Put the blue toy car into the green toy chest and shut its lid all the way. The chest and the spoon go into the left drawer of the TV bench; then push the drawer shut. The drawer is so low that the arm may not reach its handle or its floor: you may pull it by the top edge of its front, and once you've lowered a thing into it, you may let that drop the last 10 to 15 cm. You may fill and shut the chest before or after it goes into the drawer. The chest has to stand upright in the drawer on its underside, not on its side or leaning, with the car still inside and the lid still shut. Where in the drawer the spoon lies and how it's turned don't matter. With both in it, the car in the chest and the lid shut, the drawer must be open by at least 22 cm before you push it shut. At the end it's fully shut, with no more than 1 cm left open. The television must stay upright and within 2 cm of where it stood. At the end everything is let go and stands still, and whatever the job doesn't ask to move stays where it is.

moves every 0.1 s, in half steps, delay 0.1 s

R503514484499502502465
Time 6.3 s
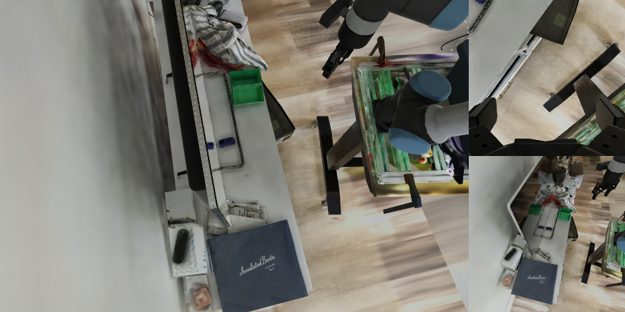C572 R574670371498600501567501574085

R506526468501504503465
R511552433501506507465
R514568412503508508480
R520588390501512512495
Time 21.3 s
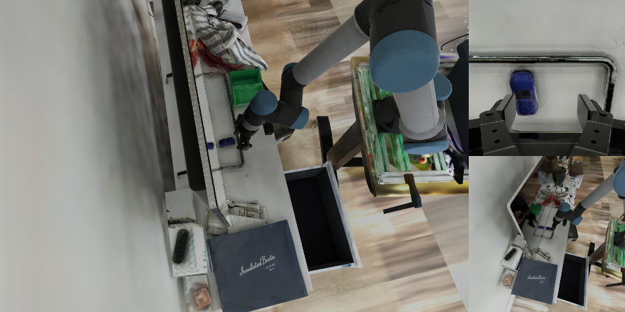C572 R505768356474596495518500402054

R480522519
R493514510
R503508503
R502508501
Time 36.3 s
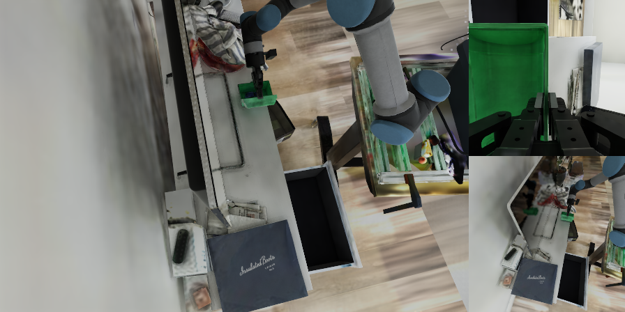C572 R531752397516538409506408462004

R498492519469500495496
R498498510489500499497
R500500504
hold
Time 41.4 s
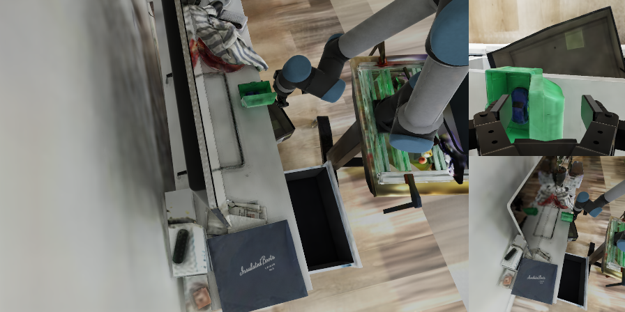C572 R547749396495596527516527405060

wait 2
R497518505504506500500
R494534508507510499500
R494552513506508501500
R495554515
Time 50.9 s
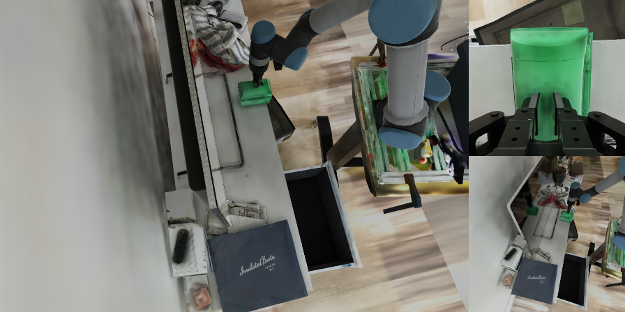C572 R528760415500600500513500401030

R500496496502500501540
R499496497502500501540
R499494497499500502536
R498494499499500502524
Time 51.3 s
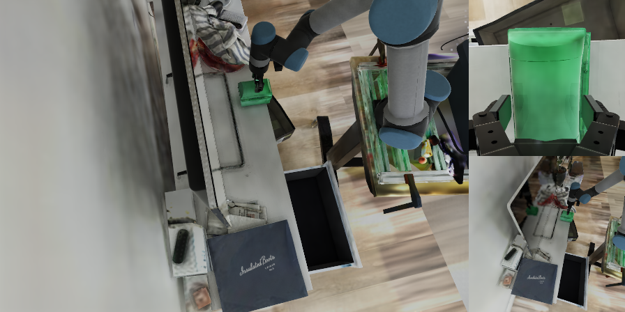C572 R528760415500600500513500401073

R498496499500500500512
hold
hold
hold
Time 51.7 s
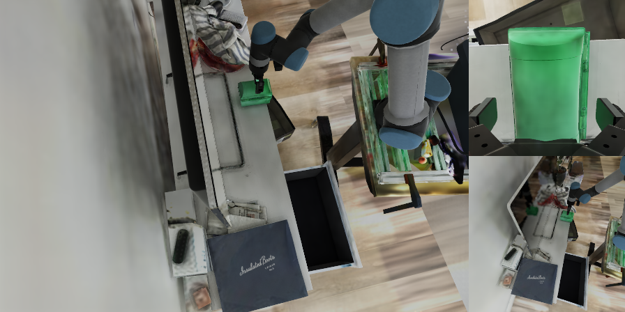C572 R528760415500600500513500401085

hold
R499510497
R499520497500496500500
R500532496
R501538494498496499500
R501548494
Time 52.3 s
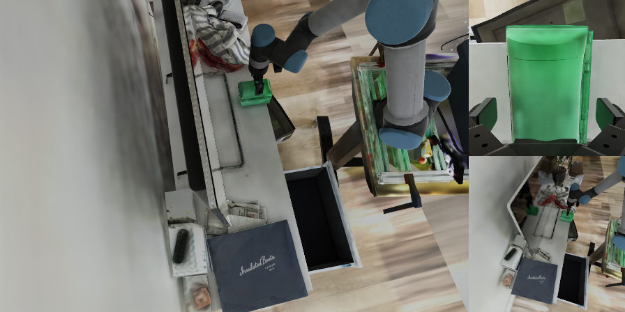C572 R528764415500600500515500401085

R502554496
R501558498
R501556498
R501546498
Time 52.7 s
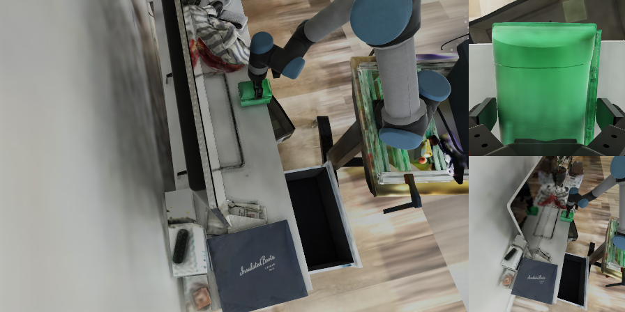C572 R528774414500600500515500401085

R501536498
R501520498
R501510498
R500502500500498500460
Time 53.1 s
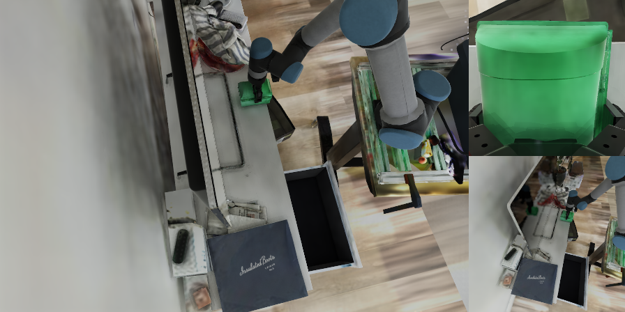C572 R528777414500600500515500401085

R500500500500498500460
R500500500500500500460
R501500498500500500460
R501500498500500500460
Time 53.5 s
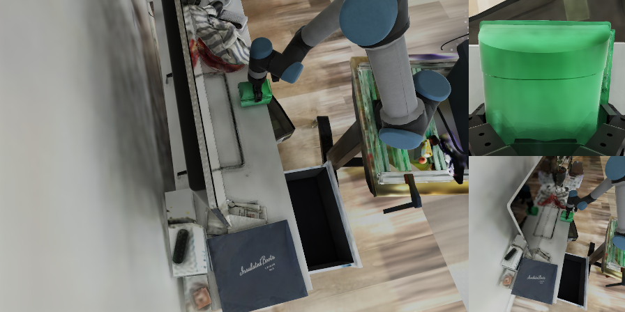C572 R528777414500600500516500401076

R501500498500500500460
hold
hold
hold
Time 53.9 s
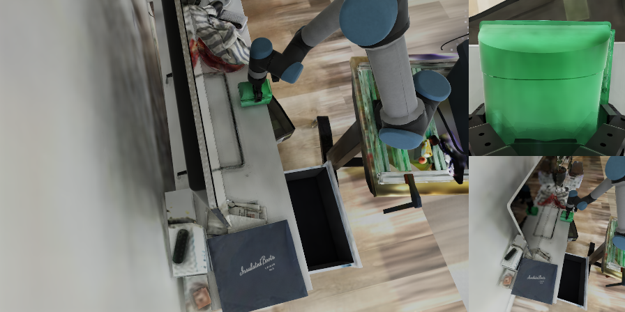C572 R528777414500600500516500401076

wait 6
R500478500
R500458500
R506430483
R512420466
R526438420
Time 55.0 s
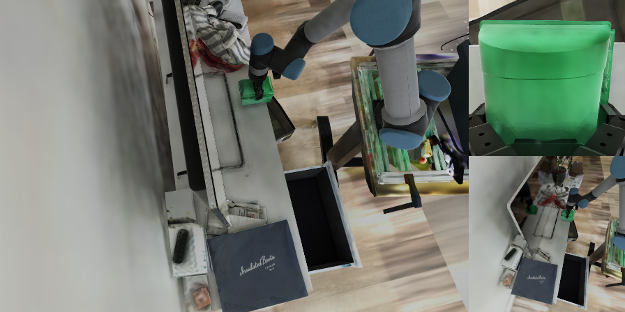C572 R530766409500600499516499401076

R537466387
R548488359
R549490357
R549492355502498501490
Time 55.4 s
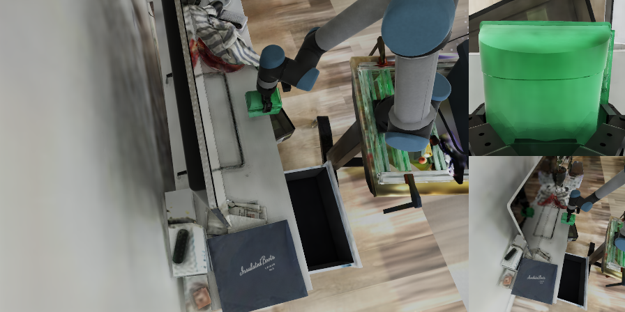C572 R539763384500600499516499401076

R550492358
R558492361
R563494364
R572498368
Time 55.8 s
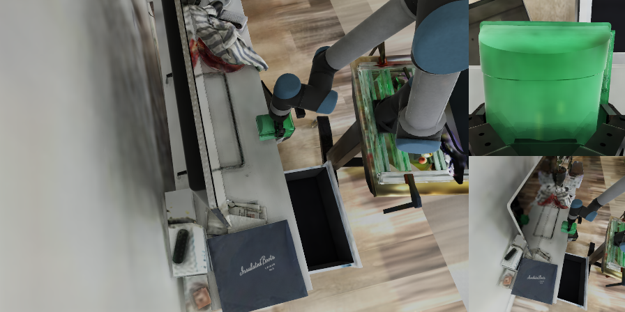C572 R548762361501600500517500401076

R579500371
R588502377
R592502382
R594508383
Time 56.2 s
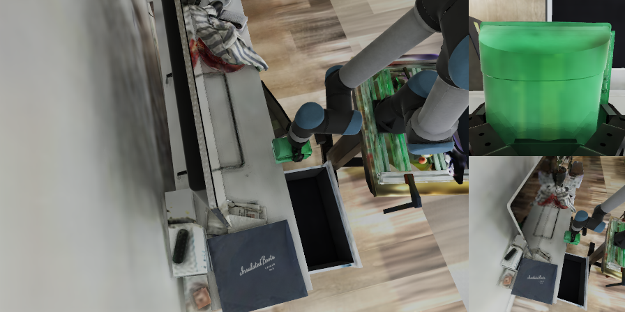C572 R565763338501600500516500401076

R592510382
R582532379
R572550379
R551582385
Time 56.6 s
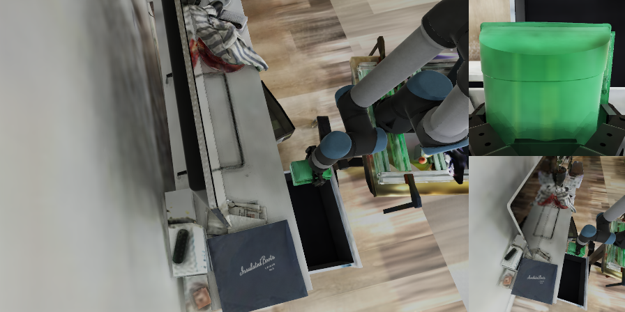C572 R581768316500600500516500401076

R533598390
R519620407
R514628418
R506640443
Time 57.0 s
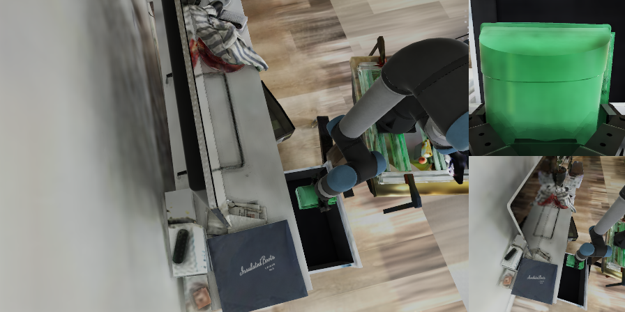C572 R586788298500600500516500401076

R503644460
R499650482
R499650493
R497652501
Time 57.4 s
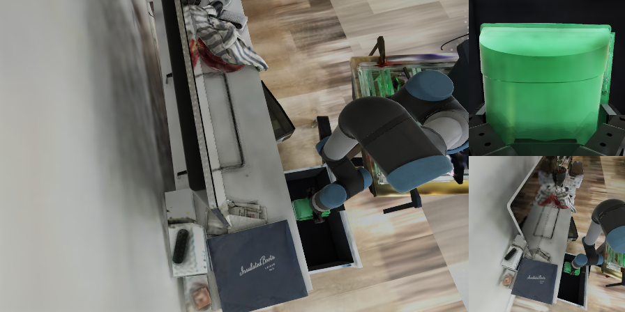C572 R587815292500600500516500401076

R497652501
R497652501
R499652502
R499652502
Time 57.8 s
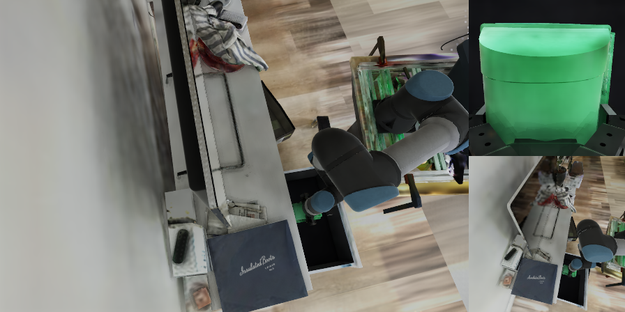C572 R586846292500600500517500401076

R499650502
R499638502
R499624502
R499596502
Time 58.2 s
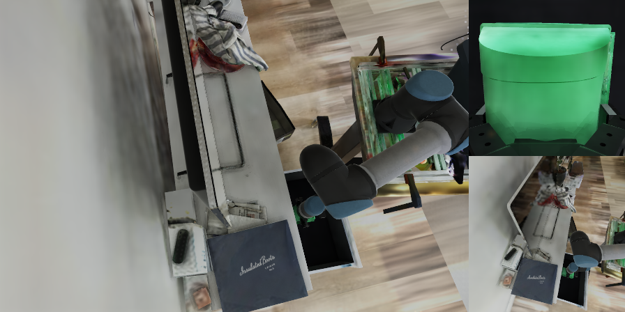C572 R586871292500600500517500401076

R499578502
R501562503
R501562503
R501548503
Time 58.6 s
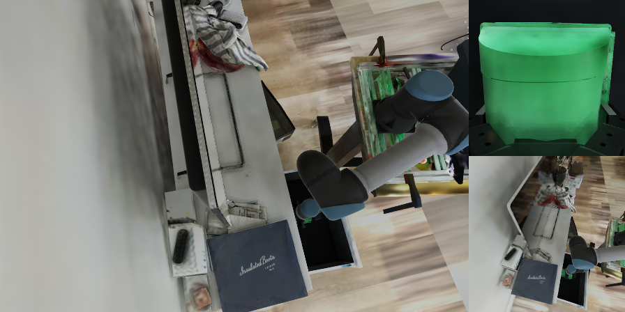C572 R586882292500600500517500401076

R501538503
R501518503
R501510503
R499502502500500500514
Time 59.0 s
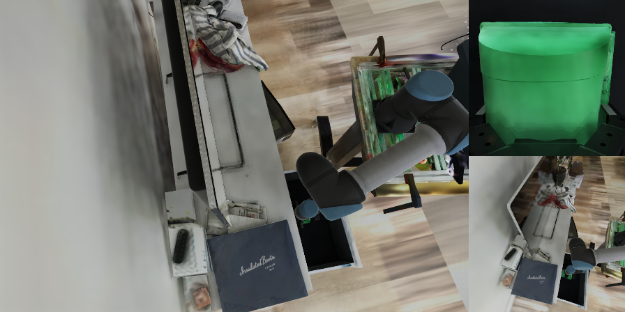C572 R586886292500600500517500401076

R499502502500500500509
R499502502500500500509
R499502502500500500508
hold
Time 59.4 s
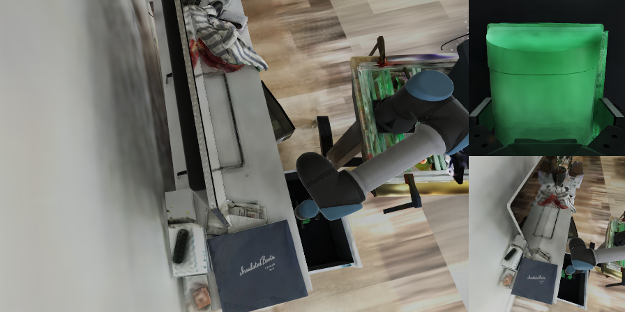C572 R586886292500600500517500401085

hold
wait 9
R500486500
R500474500
R498446499
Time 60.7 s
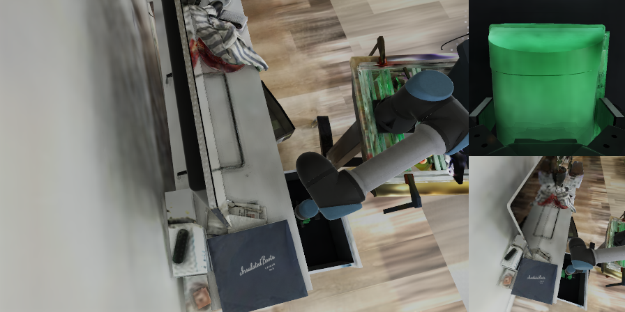C572 R587884293500600500517500401085

R496428498
R495414497
R495414496
R495400496500500500460
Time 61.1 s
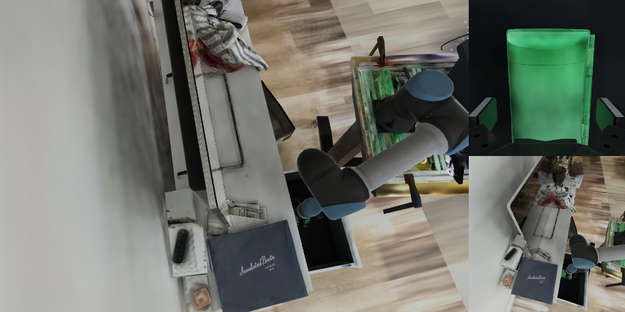C572 R587869293500600500517500401085

R495384496500500500460
R495360497499500502460
R495346497499500502464
R495334497499500502479
